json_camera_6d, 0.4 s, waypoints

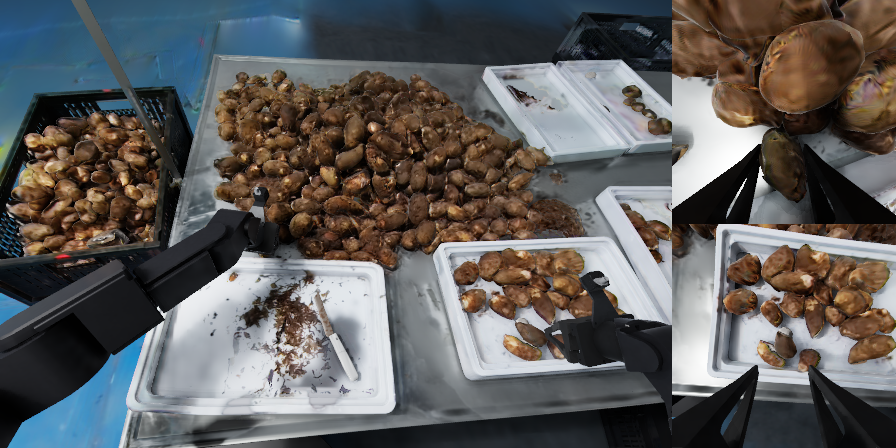R 417 195 596, -10 17 98, 98 -13 12, 58. L -165 45 779, 15 25 96, 97 13 -19, 46. Camera 714, 8 -54 -84
{"right": {"position": [0.417, 0.195, 0.596], "rotation": [-0.148, -0.977, 0.156, 0.984, -0.130, 0.119], "gripper": 0.058}, "left": {"position": [-0.165, 0.045, 0.779], "rotation": [0.173, -0.959, 0.224, 0.973, 0.132, -0.190], "gripper": 0.046}}

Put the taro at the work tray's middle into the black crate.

{"right": {"position": [0.417, 0.195, 0.596], "rotation": [-0.148, -0.977, 0.156, 0.984, -0.130, 0.119], "gripper": 0.059}, "left": {"position": [-0.165, 0.044, 0.779], "rotation": [0.174, -0.959, 0.224, 0.973, 0.133, -0.188], "gripper": 0.040}}
